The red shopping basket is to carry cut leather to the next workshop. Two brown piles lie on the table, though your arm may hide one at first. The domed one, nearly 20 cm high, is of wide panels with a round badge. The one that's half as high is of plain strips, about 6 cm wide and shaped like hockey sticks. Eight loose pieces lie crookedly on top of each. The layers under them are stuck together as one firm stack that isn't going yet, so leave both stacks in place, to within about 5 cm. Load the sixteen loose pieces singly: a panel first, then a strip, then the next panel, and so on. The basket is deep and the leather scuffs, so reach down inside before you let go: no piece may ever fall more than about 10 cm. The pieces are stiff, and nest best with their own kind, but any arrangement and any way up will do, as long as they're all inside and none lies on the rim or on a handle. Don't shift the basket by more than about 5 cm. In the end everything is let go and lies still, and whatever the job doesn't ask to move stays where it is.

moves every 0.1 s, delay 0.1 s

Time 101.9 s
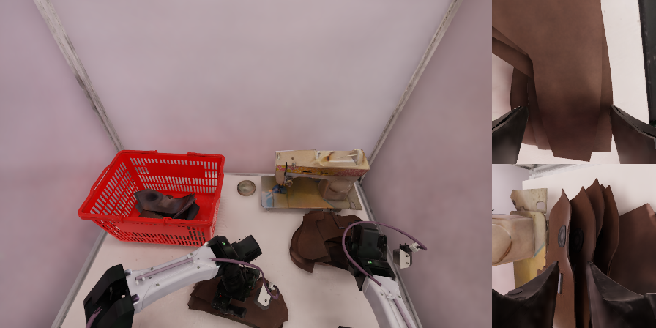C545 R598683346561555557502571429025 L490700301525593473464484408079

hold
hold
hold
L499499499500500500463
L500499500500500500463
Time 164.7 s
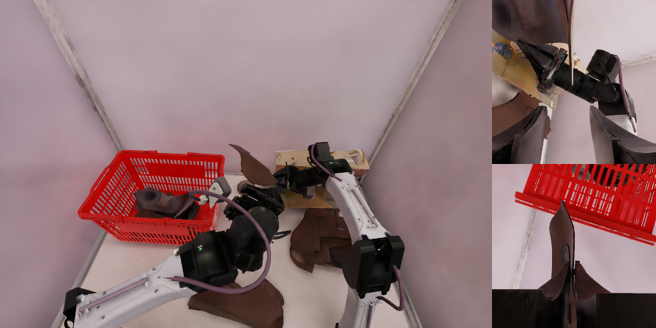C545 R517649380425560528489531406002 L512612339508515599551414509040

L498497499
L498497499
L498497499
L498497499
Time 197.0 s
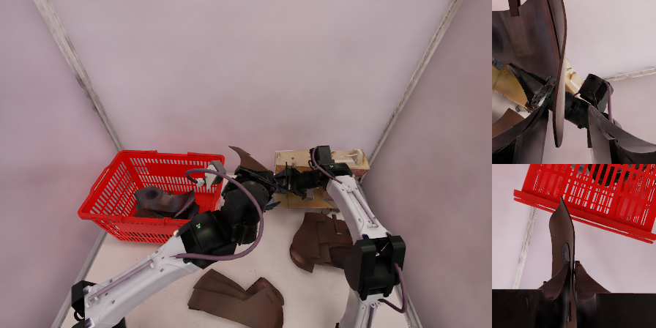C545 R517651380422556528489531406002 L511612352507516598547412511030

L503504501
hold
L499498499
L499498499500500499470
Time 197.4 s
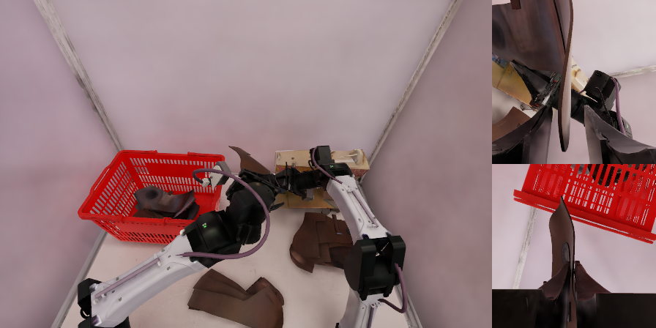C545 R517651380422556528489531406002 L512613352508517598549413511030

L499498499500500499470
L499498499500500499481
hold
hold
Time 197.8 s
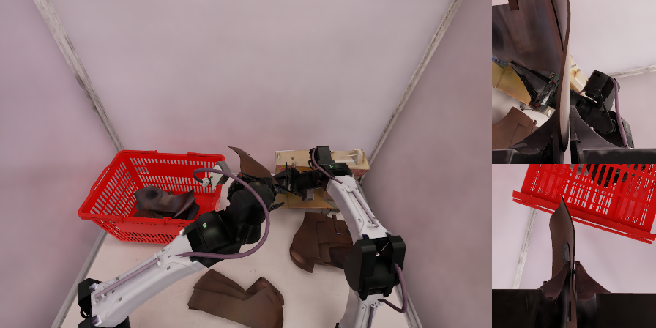C545 R517651379422557527489530405002 L512613352508517598549413511002

R500498501
R500498501
R500498501
R500498501
R500498501
hold
R500498501
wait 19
R500499501501500500518
R500499501501500500518
R500499501501500500516
R500501497 L502499501
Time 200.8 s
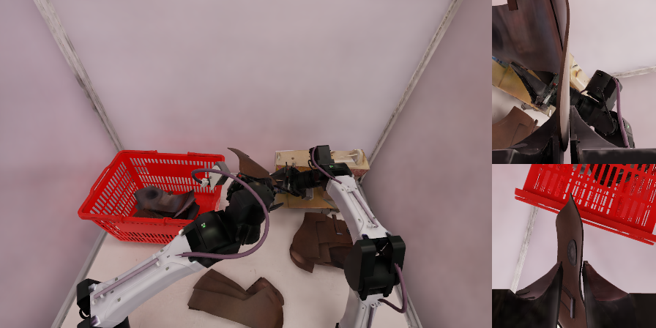C545 R517650380422556529489533406019 L511613352507517598549413512002

R500502497 L502499501
R500502497 L502499501
R500502497 L502499501
R508496491497498500500 L502499501
R516489485496497500500 L502499501
R529487483498499498500 L500499500501503506498
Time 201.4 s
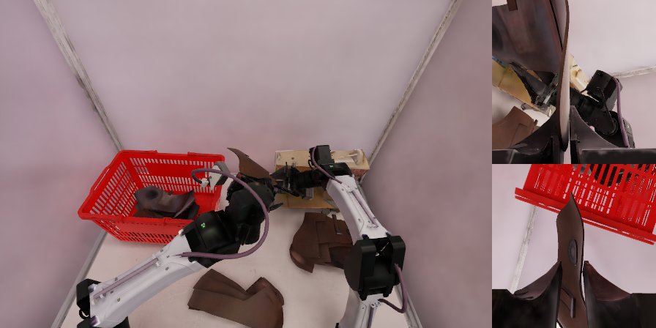C545 R518649380423557528489533406019 L511613352508517598549413512002

R540489481500500496500 L498500500501505514498
R555498476503505491500 L486491503502508525498
R564501471507510487500 L474479506503509533498
R565512466508513482500 L461474510503510538498
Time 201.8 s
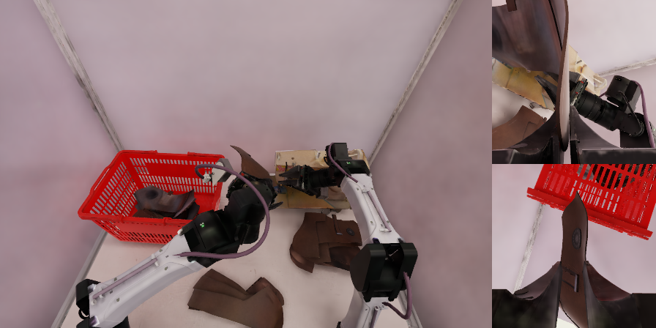C545 R530646377427559534486536408019 L511612352511517598559419508002

R563524466508515480500 L453480512502510541498
R559536471508516478500 L452505512495510545498
R558544476508517477500 L450524512490510546498
R558547478509518477506 L449536511485510545498
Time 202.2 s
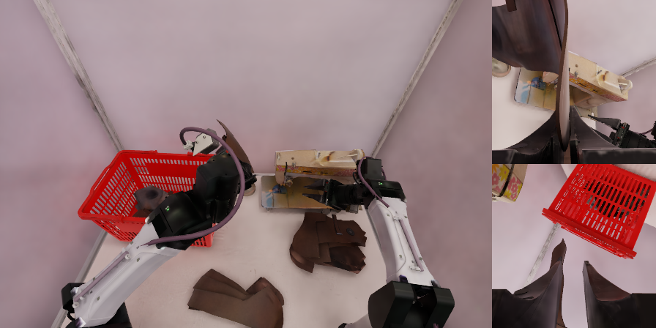C545 R551651364448567552477548415019 L494602356513518598583445500002

R558544479511518476506 L449549513482510544498
R558543480512518476505 L450559513478509543498
R557542481512518475500 L452565515475509541498
R556543482511519475500 L453568515473509538498
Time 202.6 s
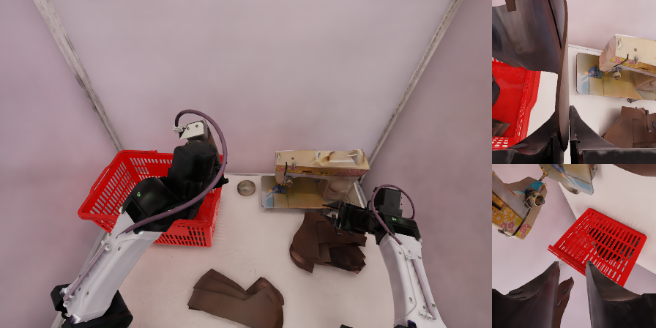C545 R565661356470570565472559424025 L478610360508534594597475501002

R556542482511519475500 L453572517472508537498
R555541483510519476500 L453576517470508536498
R555539483510519476500 L453577517470508535498
R553537486510518477500 L454580520469508534498
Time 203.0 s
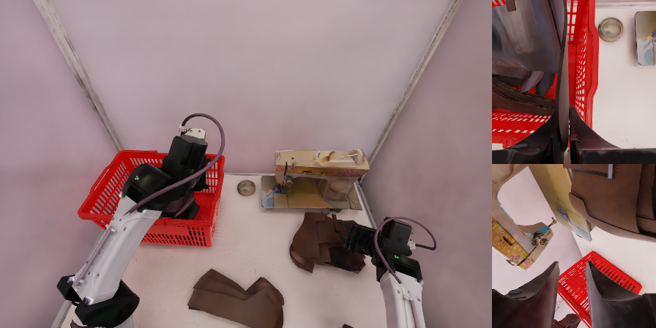C545 R579673347498566575472572436025 L463626364498556583600507498002

R551536487510518477500 L453582521468508533498
R546534491508516479500 L456583525468508531498
R542533494507515481500 L458585527468508529498
R535527500505511485500 L465581525471508525498
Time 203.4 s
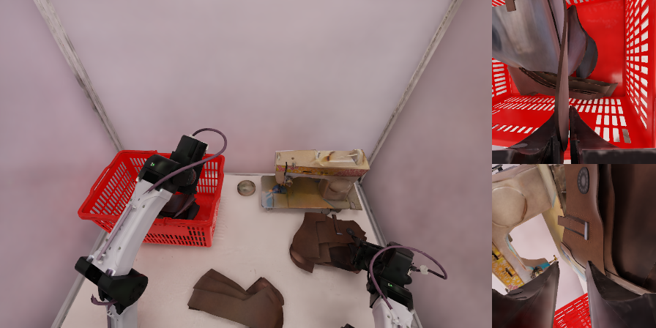C545 R592684342522558578475581447025 L449646371483573566594533487002

R529524503503509488500 L471574523474508521498
R523517508501505491500 L477563518479508517498
R518516511500503494500 L481555516482507514498
R513518509498502496500 L484545512486504511498
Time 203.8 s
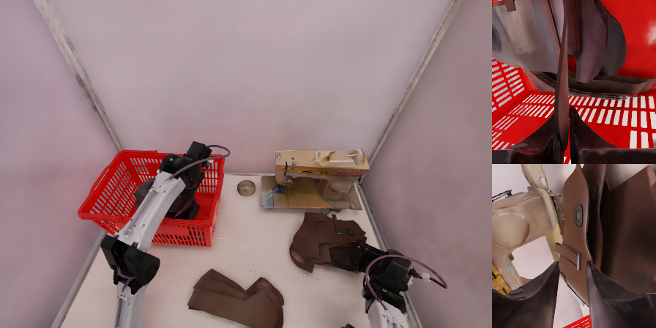C545 R598690343533553578478585452025 L442665378473582550585545472002

R509520506497501498500 L487539511489503509498
R506517502497501498500 L490528508492501507498
R504515499497501498500 L491518506495500505498
R502513497497501498500 L492513504497499504498
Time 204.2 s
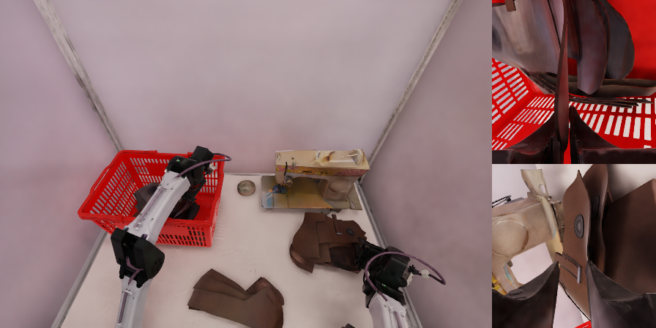C545 R601692346534553578478585452025 L440674381470585544580547464002

R502514497496501498500 L492510504498498504498
R502515496496501499500 L492510503498498503498
R502515496496501499500 L492510503498498503498
R502513496496501499500 L493509503498498503498
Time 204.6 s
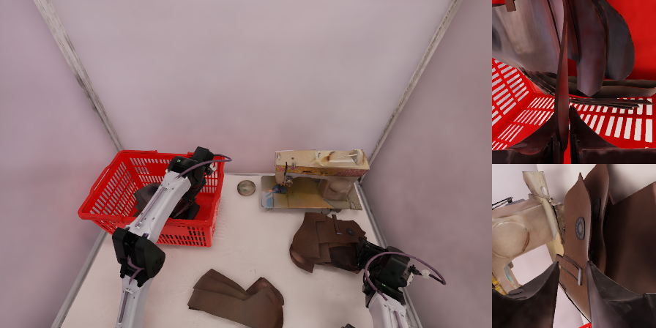C545 R601692345535552578478585452025 L439674381470585543580547463002

R500509498 L494508502498499503498
R501503499 L497504502
hold
L499496500
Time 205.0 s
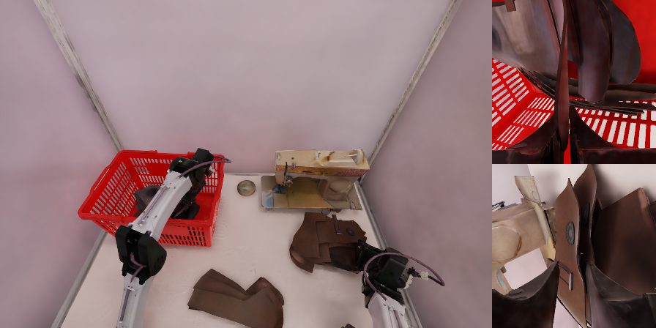C545 R602695345536554576479584450025 L438677382467585541579548463002

L499497498
L499499498
L500499497
L500499498
L500499498
L500499498
L500499498
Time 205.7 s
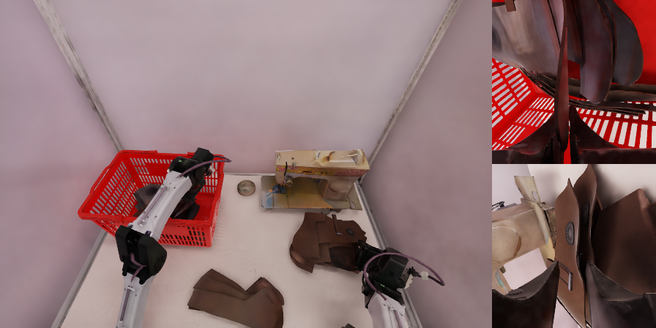C545 R602695345536554576479584450025 L438677382467585541579549463002

hold
hold
hold
L500499499501500500518
L500499499501500500518
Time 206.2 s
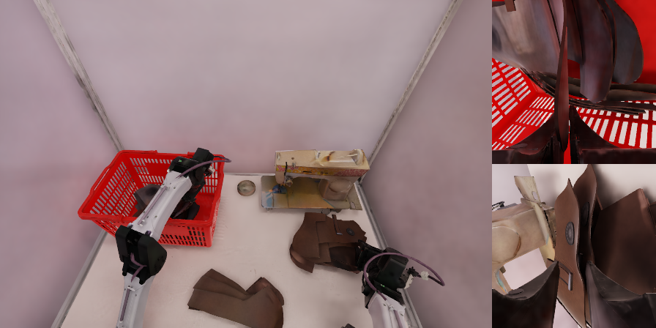C545 R602695345536554576479584450025 L438677382467585541579549463002

L500499499500500500516
L502496501
L502494502
L502494502
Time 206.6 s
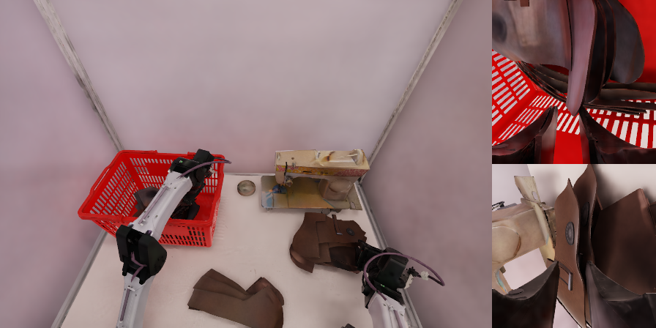C545 R602695345536554576479584450025 L437678381466585540579549462019

L501495501
L508481493504500498500
L514466485506500498500
L522445469508506497500
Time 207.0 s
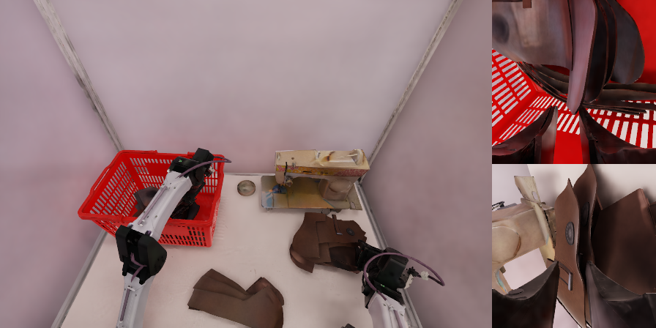C545 R602695345536554576479584450025 L438676381466585541579549463019

L528430456510512496500
L532426442508521496500
L533431436505527498500
L536454431499532500500
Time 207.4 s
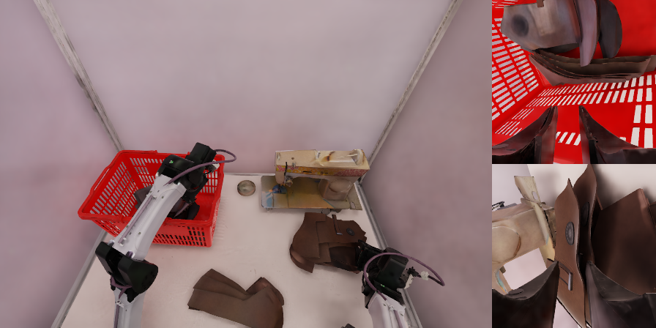C545 R602695345536554576479584450025 L447649366479578559575551459019

L542478429494535501500
L547511425487537504540
L551529425484538504540
L552547429482537505540
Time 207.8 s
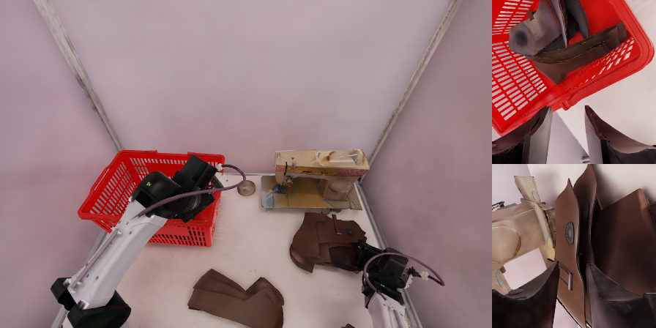C545 R602695345536554576479584450025 L457641346497579561559551437044

L553556434482536504526
L553565440483535504522
L553570443483534503511
L552572445484533502500
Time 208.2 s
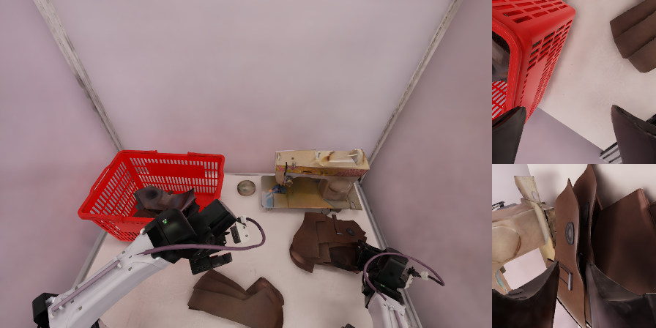C545 R602695345536554576479584450025 L469656323509588546527542413083

L552573446485533500500
L550575447486532499500
L549576447486531498500
L540573457488525499500
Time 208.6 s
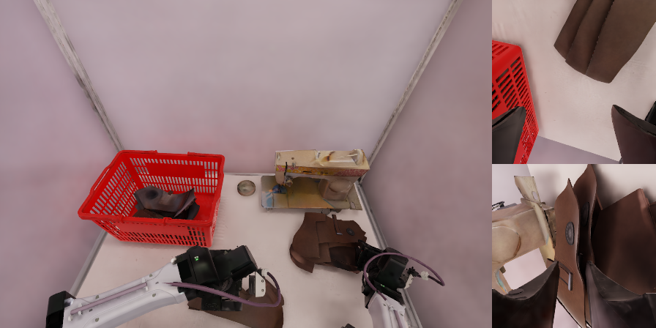C545 R602695345536554576479584450025 L480677307515594529495530405083

L532571466490520500500
L520562481492512501500
L511554489493507503500
L506537494494503502500
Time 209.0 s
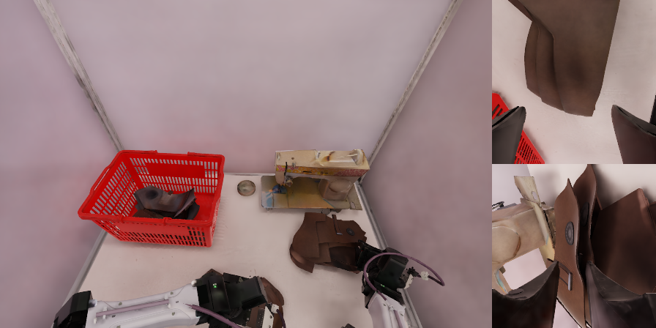C545 R602695345536555576479584450025 L487695298519596520477524406083

L506525494495503502500
L504519494495502502500
L501519493495502503500
L500519493494502504500
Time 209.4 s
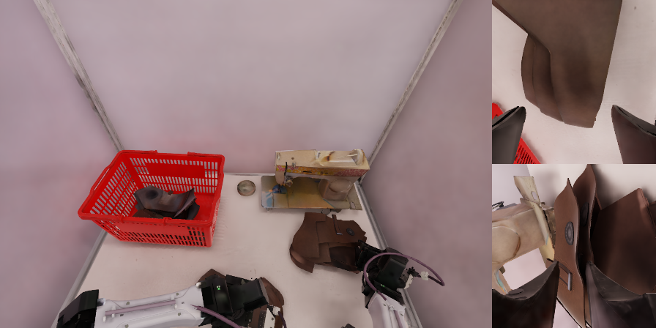C545 R602695345536555576479584450025 L489697298520596520477525406083

L499519492494502504500
L498518493495502504500
L497512495496501503500
L499504497
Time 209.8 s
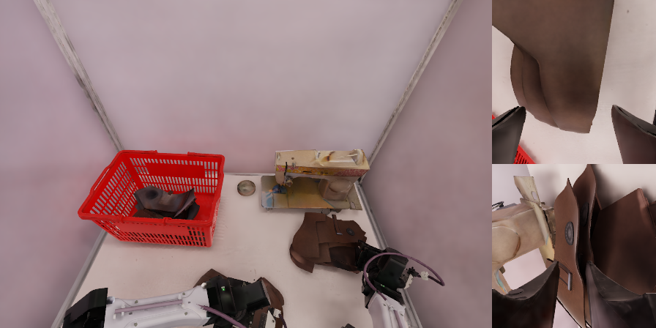C545 R602695345536555576479584450025 L488702296517597515475519405083

hold
hold
hold
hold
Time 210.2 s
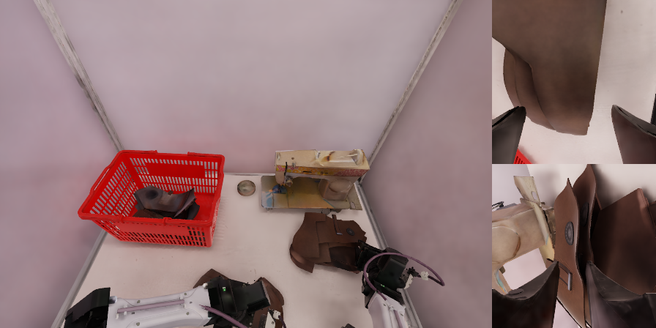C545 R602695345536555576479584450025 L488702296517597514474518405083

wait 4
L503501503501500498500
L505503504502501496500
L504506505502501496500
L500508505501501496500
L497508504
L498507504
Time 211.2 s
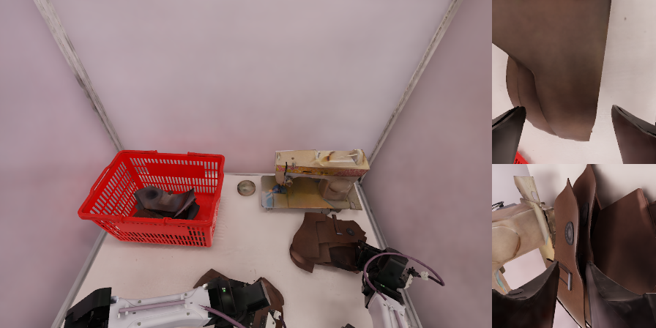C545 R602695345536555576479584450025 L489704297519597515474520406083

L500504502
L501504501
L500504501
L499505501
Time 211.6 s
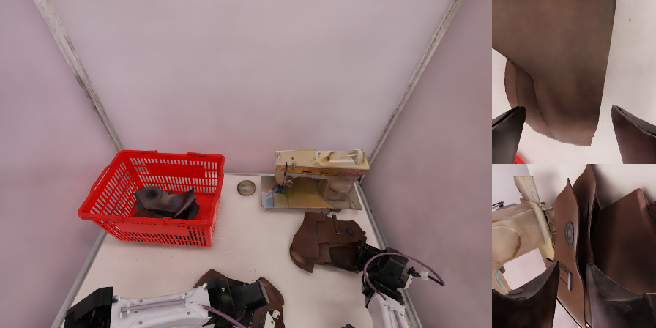C545 R602695345536555576479584450025 L489705297520597515474520406083

L498505501500499500500
L497505501
L497504501
L497504501
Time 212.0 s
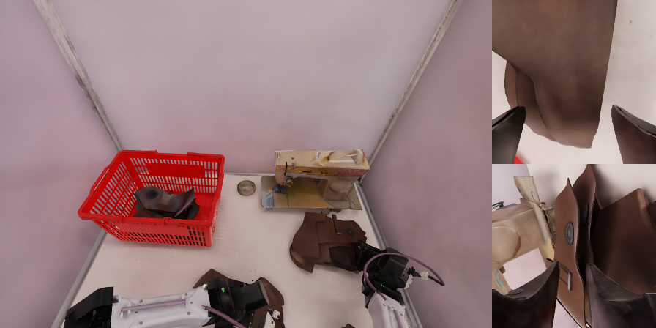C545 R602695345536555576479584450025 L489706297521597515474521406083

L497504501
L497504501
L497504500
L498503500
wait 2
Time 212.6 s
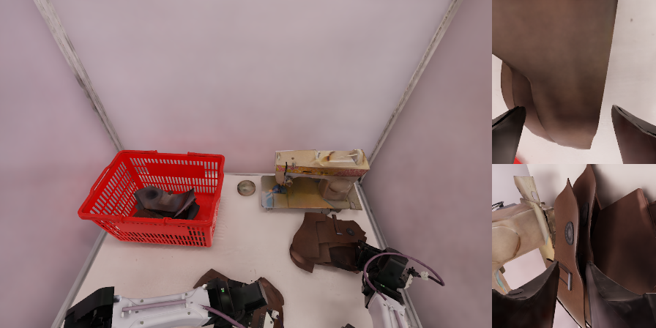C545 R602695345536555576479584450025 L489707298520597515474520406083

hold
hold
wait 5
L500501500500500500463
L499501500500500500463
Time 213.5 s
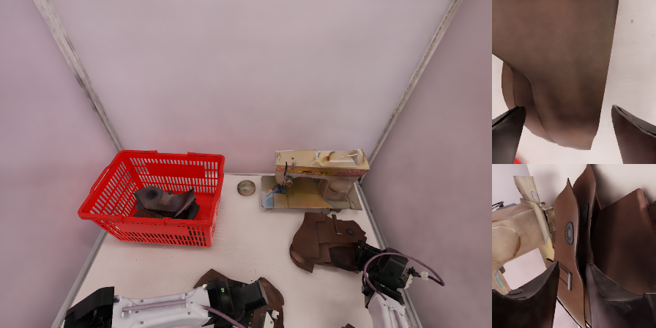C545 R602695345536555576479584450025 L489707298521597515474520406079

L500501500500500500473
L500500500500500500486
L500500500500500500486
L500500500500500500486
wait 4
R500502504 L495489498499500502490
R501505507 L491478495498500504490
R501505509501499500500 L489455499496492499490
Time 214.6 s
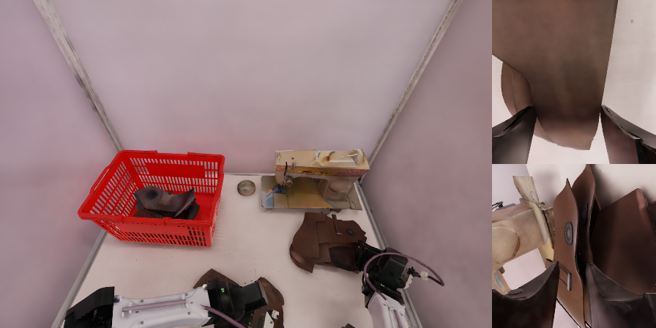C545 R601696345535556575478583449025 L489707297520597515474520406061

R502501511503499498500 L489434504493484494490
R502495509504499497500 L490418515493475485490
R502493507504499497500 L490409521493470479490
R501493505504500498500 L486414522492467478490
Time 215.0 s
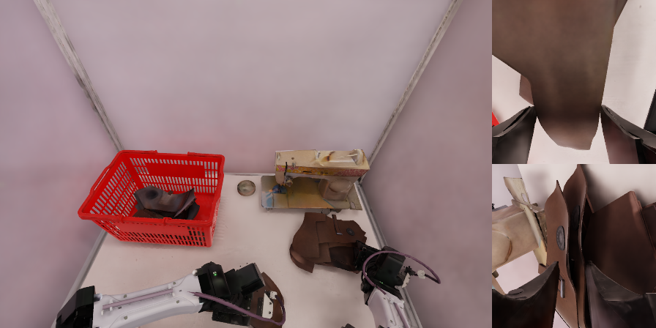C545 R602699346534557575478582448025 L487688304526595516496517402061

R501494504503500498500 L483421521490467478490
R502496506503500498500 L482430520489467479490
R503497508502500498500 L481434519488467478490
R504499510 L481436520489467477490
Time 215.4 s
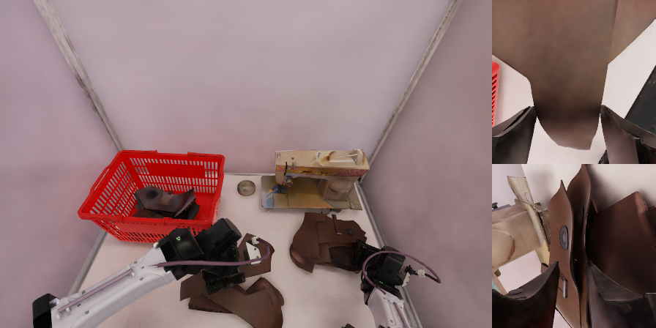C545 R602698347534556576478583449025 L482670314538590520530509405061

R506501512 L480437520489467476490
R507503513 L478441521489467476490
R509504513 L477445522489467477490
R509504512 L476452523488468477490
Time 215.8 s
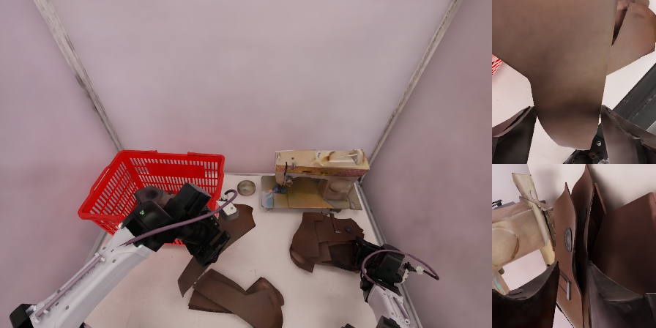C545 R602698351533553578479585451025 L473652326548582531567489426061

R509506509498502498500 L476459525487468478490
R508506505497502498500 L476467528485468478490
R505505501497502498500 L476470529485468478490
R504505500496502498495 L475471530485469477490
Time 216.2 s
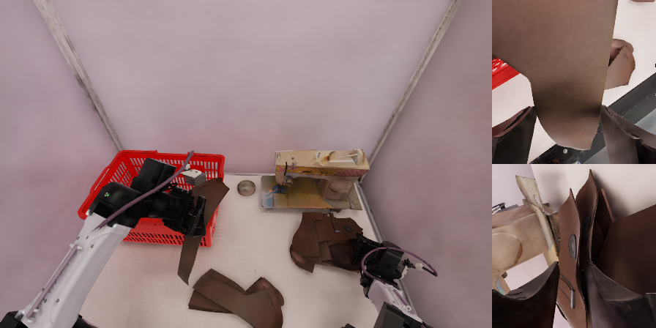C545 R603698353533552579479585453025 L464643336550577539583471453061

R504505499496501498495 L474470530487469477490
R504505499496501498476 L473471531487469476490
R504503499497501498479 L473474532487468476490
R504501500498501498488 L472477533487468477490
